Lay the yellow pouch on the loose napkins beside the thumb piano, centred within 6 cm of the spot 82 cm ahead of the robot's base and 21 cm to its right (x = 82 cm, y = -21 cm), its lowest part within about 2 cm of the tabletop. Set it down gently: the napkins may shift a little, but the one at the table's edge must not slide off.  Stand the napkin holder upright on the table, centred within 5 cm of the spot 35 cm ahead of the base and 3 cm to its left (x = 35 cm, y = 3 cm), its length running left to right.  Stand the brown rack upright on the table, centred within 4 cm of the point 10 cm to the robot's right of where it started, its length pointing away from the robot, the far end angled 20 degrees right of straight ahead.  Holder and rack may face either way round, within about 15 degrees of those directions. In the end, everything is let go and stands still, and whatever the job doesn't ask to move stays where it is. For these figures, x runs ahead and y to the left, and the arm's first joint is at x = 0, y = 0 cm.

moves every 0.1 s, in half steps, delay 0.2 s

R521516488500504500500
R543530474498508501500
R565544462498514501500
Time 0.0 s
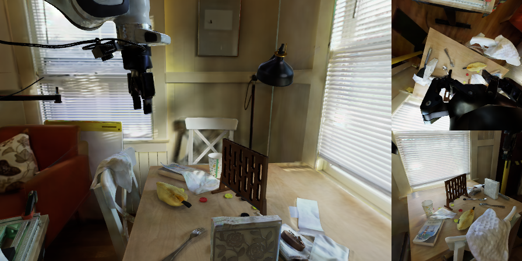C514 R462530408505600503449500586088e364442334

R580552453498516501500
R588556450498516501500
R571544460497512500500
R569542462497510500500
R572540462497510500500
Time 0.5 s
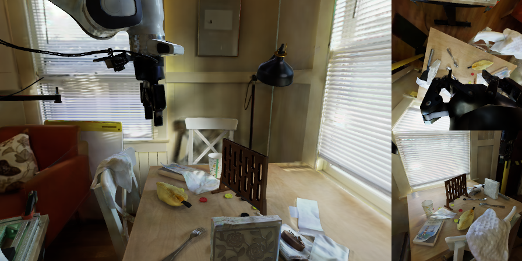C514 R470537403504600503456499590088e369440337

R581542457497512500500
R572534462497510500500
R576536461497510500500
R579538461497510500500
R586542458497512500500
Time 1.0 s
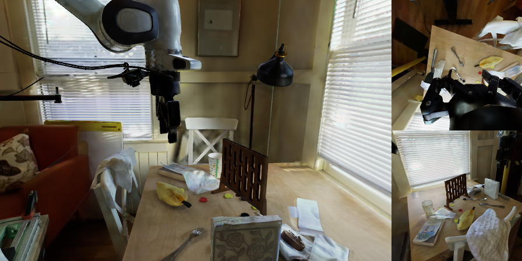C514 R481546396503600503464499593088e379439341

R574534465497510500500
R577538463497510500500
R582540462497510500500
R588544457497512500500
R575536462496510501500
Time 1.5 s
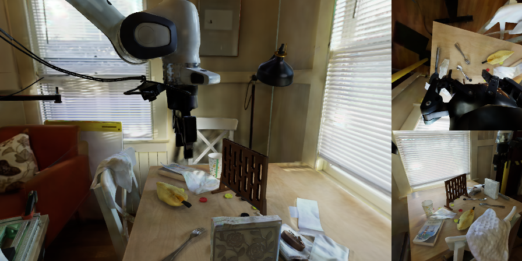C514 R492554389502600502472498596088e390439345

R576538461496510501500
R581540460496510501500
R588544457497512500500
R577536463497510500500
R579540461497512500500
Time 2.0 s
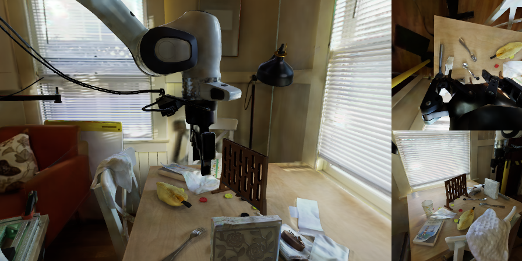C514 R502561384501600502478499598088e401440347

R581542460497512500500
R585544457497512500500
R575538462497512500500
R570536466497510500500
R563530474497510500500
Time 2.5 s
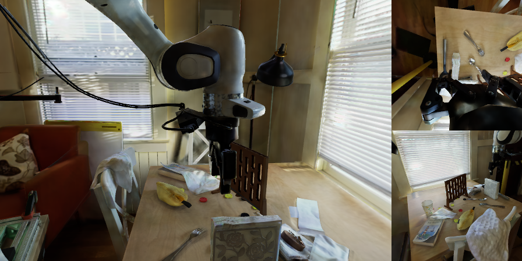C514 R513569377501600501486499599088e413444349

R558524477497510500500
R552520479499508498500
R546516482499508498500
R539514482499508498500
R536510485500508500500
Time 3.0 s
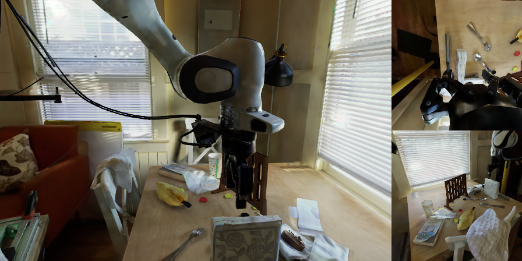C514 R522575372500600500491500600088e422448350

R533508487500506500500
R531508488500506500500
R529508488500506500500
R525506490500506500500
R521502491
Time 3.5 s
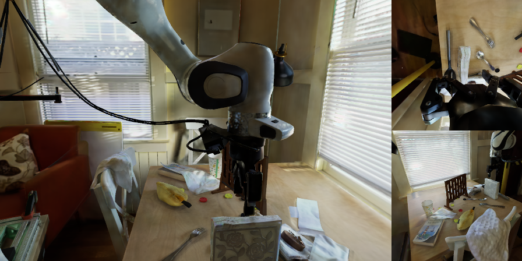C514 R526577370500600500493500600088e426450351

R516500495
R514498495
R512496496
R512496496
R510498497
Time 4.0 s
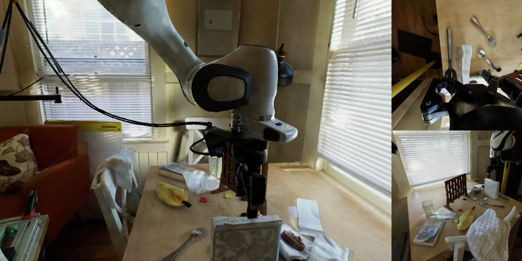C514 R528578369500600500493500600088e428451351

R506500498
hold
hold
hold
R496498501
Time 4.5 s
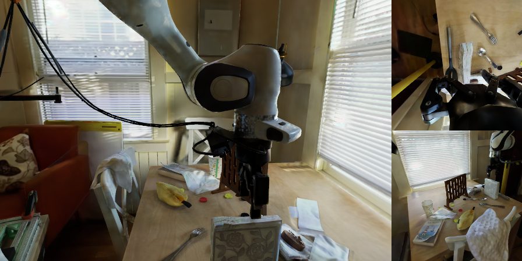C514 R529578368500600500495500600088e428452351

R496498501
R497498502
hold
hold
hold
R497512502
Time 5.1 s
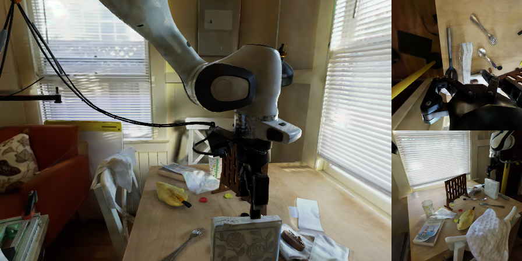C514 R529578368500600500495500600088e429452351

R496528505
R496548505
R499566506
R502582506500500497476
R503592508502500496476
R503584508501500494478
R503572508501498494488
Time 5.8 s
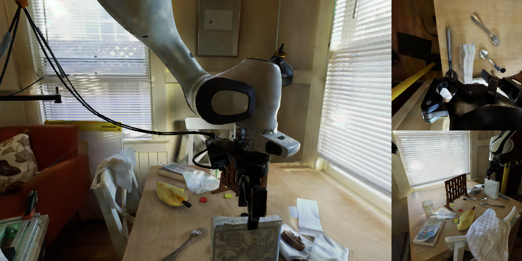C514 R528586368498600500496500600080e432454352

R503546508501498494460
R503524508502498496460
R503508508502498496460
R503502508501498494460
R505500506501498494460
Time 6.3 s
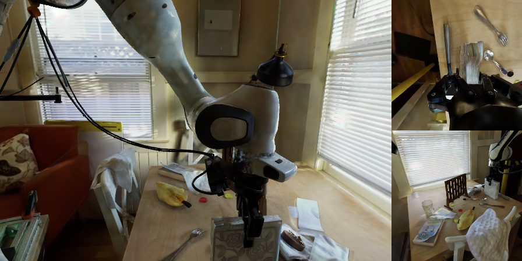C514 R528597368498600499496501600046e438459353

R504502505501498494467
R504502505502498496472
R501502504500498497474
R500502503500498497474
R498502501500498497474
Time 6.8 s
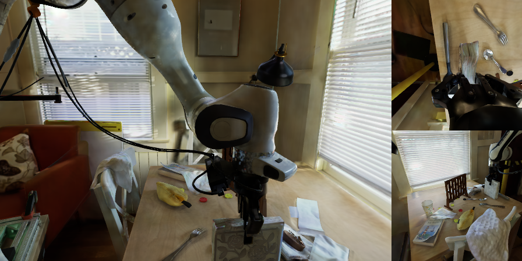C514 R529597369499600500496500600026e438459353

hold
hold
hold
hold
R496482498
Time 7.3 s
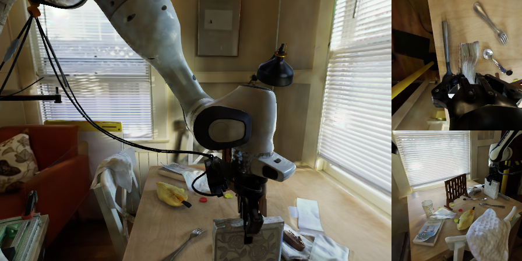C514 R529597369500600500496500600026e438459353

R496464498
R492442499500496503490
R487422500500494503490
R484428499500494503490
R485442497
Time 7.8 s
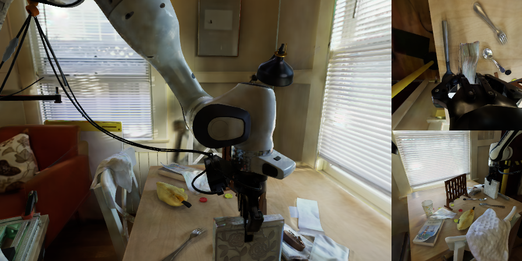C514 R529595370501600500495500600026e437458353

R484462495
R485476494
R488482494
R491482495
R494482495
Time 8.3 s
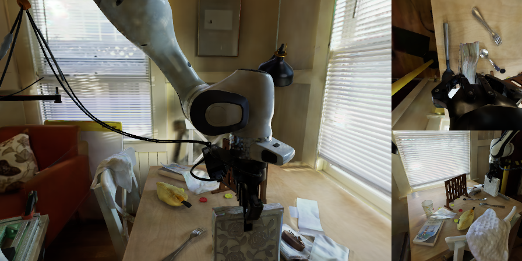C514 R529589370502600501493499600026e433455352

R499484496
R502490496
R502496496
R504502495
R505504496
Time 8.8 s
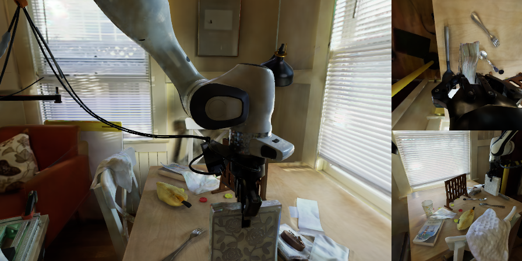C514 R527587370500600501493499600026e431454352

R505504496
R503504498
R503504498
R504504499
R504504499
R503504500
R503504500
R503504500
R504502502
R506500501
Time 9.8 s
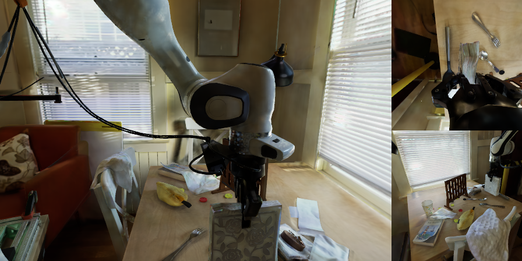C514 R527587369500600500492500600026e431454352

R506500501
hold
hold
hold
hold
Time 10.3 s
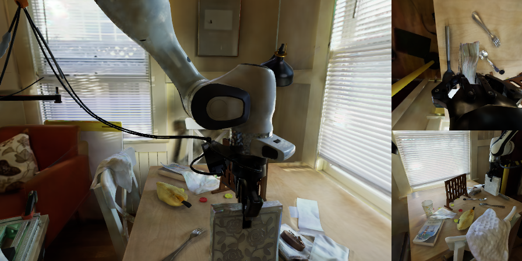C514 R528587369500600500492500600026e432454352

hold
R484492505500490500490
R469486509500480500490
R444482516500464500490
R420478521500454500490
R403476525502446499490
R394474524502442499490
R395476521503440498490
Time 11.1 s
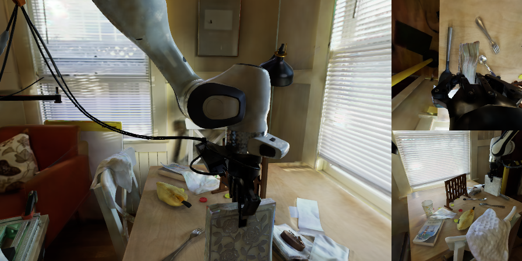C514 R523587371499600499477501597026e430453352

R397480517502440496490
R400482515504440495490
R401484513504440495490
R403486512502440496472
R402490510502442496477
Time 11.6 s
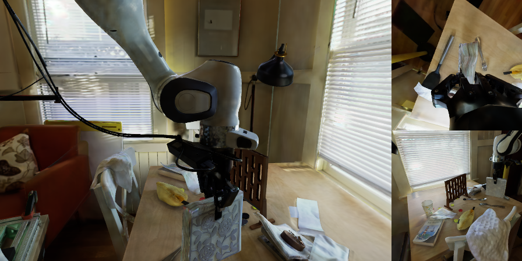C514 R509585375498600499445500583026e420447351

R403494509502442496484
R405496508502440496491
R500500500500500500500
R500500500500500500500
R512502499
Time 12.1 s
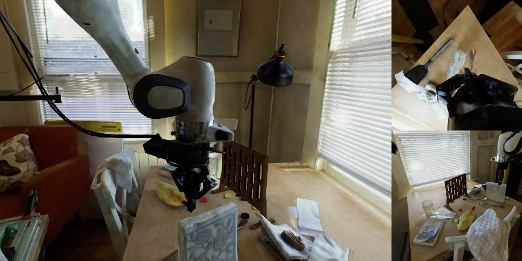C514 R496583378498600499421499561001e411443349

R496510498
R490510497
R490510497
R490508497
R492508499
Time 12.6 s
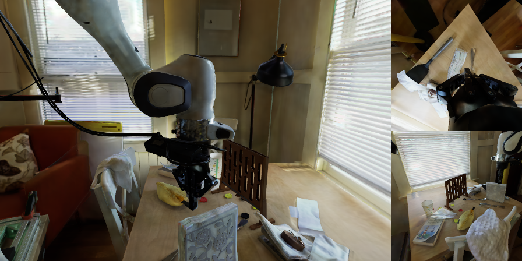C514 R497583378499600499422500563001e410443349

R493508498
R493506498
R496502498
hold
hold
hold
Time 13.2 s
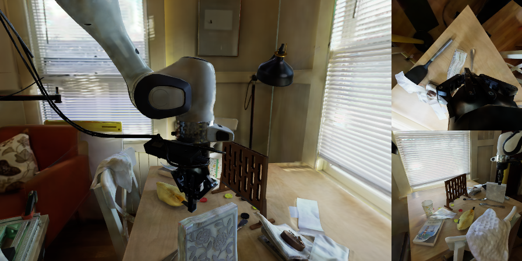C514 R497584377498600499422499562001e411443349

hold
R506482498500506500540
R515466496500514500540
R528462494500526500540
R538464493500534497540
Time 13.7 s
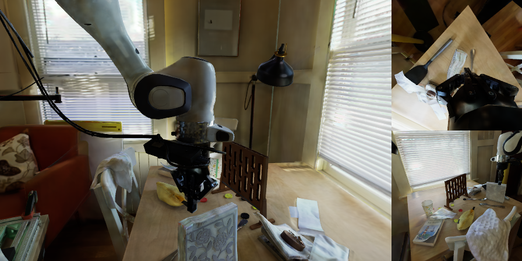C514 R497583377498600499422499562008e411443349

R532474495502532499540
R529486495502532499540
R526494498500532500540
R526498498500532500540
R523502500501528502532
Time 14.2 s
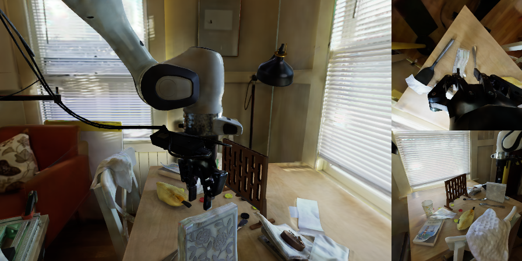C514 R501579375499600499431500573051e411443349

R524502499501528502524
R527502499501530502515
R529502498501532502506
R526502500501528502500
R520502502501520502500
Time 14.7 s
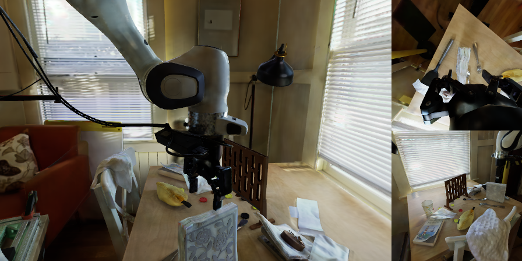C514 R504578374499600499442500582088e412444349

R514502505501514502500
R509502505501510502500
R508502504500510500500
R506502505500510500500
R506502505500508500500
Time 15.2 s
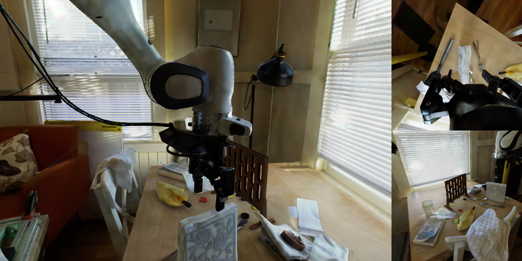C514 R506578374499600499448500585088e414444349

R504502505
R502502506
R501500504
hold
hold
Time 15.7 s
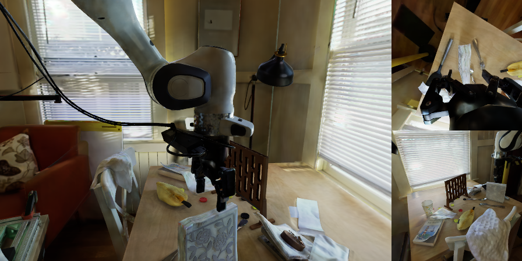C514 R507579374499600499451500587088e415445349

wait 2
R498516501503498500500
R497532502503496500500
R497554502
R500572503502494499500
R501586504502494496475
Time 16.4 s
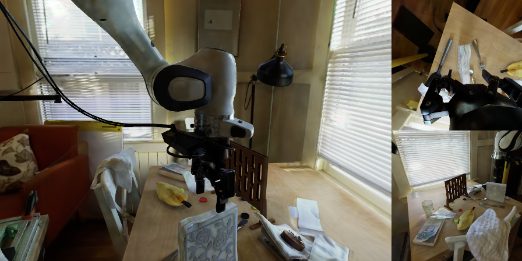C514 R507580375498600499452500588088e416445350

R501594502502494496475
R500584500502494496478
R500570497502494496488
R503544498502494496460
R503522498501494494460
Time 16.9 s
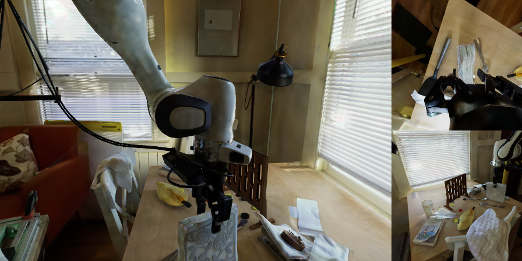C514 R506594375497600499452499588065e425449352

R506506498501494494460
R507500499501494494460
R506498498501494494460
R506498498501494494462
R503500498499494496469
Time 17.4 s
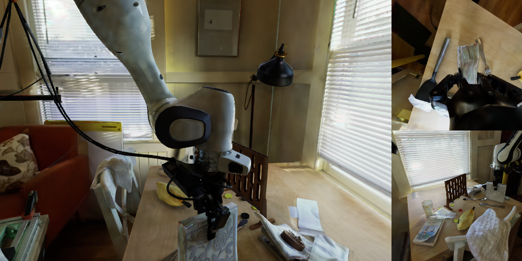C514 R506599375496600499452499588035e428451352

R502500499500496497472
R499500498500498497473
R499500498499498498473
R498500497499500498473
hold
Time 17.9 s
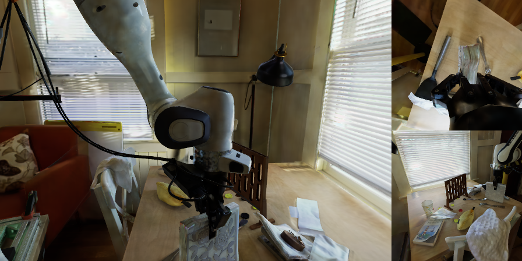C514 R507599375498600500450499587027e428451352

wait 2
R498498497
R498480497
R499464498
R494440499500498500490
R491420502501496502490
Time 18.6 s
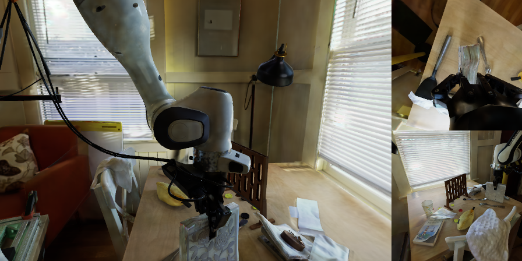C514 R507599375499600500449500586027e428451352

R488430501
R488446501
R487468503
R488482504
R488488504
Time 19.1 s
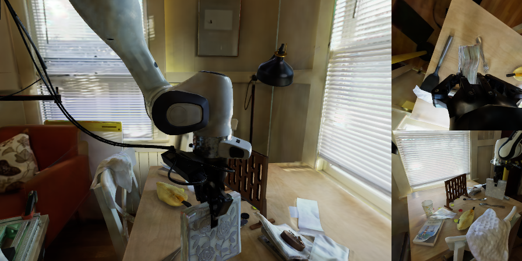C514 R508590375501600500449501586027e422448351

R491488505
R495486506
R498488507
R501490507
R502496506
